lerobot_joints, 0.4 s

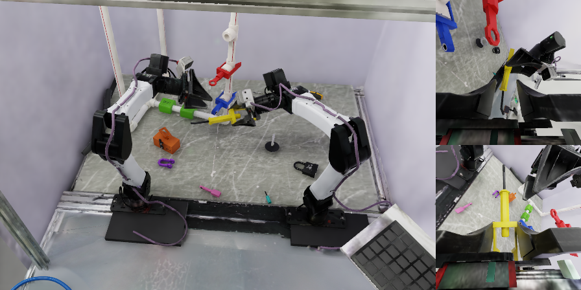R joints 35 77 66 -30 -53 -68, 224 -4 256, -9 92 -38, 81 29 51, 52. L joints -11 75 66 -31 60 -34, 255 91 293, 21 -93 -31, -29 -36 89, 50. Camera -740 -45 1165, 67 7 -74, 9 -100 -1
{"right_j1.pos": 35.2, "right_j2.pos": 77.1, "right_j3.pos": 66.1, "right_j4.pos": -29.8, "right_j5.pos": -53.3, "right_j6.pos": -68.1, "right_grip.pos": 60, "left_j1.pos": -11.0, "left_j2.pos": 74.6, "left_j3.pos": 66.3, "left_j4.pos": -31.1, "left_j5.pos": 60.1, "left_j6.pos": -34.1, "left_grip.pos": 57}

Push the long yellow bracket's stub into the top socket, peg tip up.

{"right_j1.pos": 34.5, "right_j2.pos": 77.6, "right_j3.pos": 70.0, "right_j4.pos": -35.4, "right_j5.pos": -57.1, "right_j6.pos": -73.1, "right_grip.pos": 12, "left_j1.pos": -16.6, "left_j2.pos": 79.5, "left_j3.pos": 73.1, "left_j4.pos": -44.9, "left_j5.pos": 63.7, "left_j6.pos": -18.4, "left_grip.pos": 57}
